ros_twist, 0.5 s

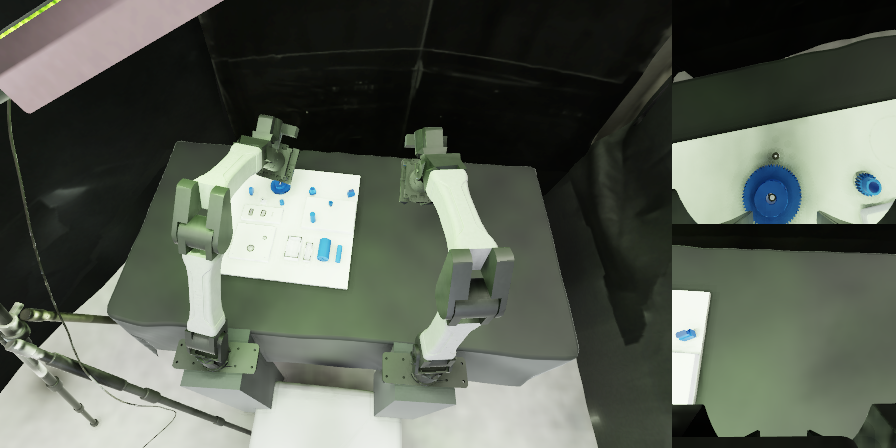R 379 -213 151, 50 1 -87, 0 -100 -1, 40. L 495 155 63, 53 -14 -84, -26 -97 0, 53. Camera -170 -43 932, 52 3 -86, 6 -100 1

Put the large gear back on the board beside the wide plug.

right_twist: {linear: {x: 0.000, y: 0.000, z: 0.000}, angular: {x: 0.00, y: 0.00, z: 0.00}}
right_gripper: {position: 0.040}
left_twist: {linear: {x: 0.000, y: 0.011, z: -0.032}, angular: {x: -0.01, y: -0.01, z: 0.00}}
left_gripper: {position: 0.053}
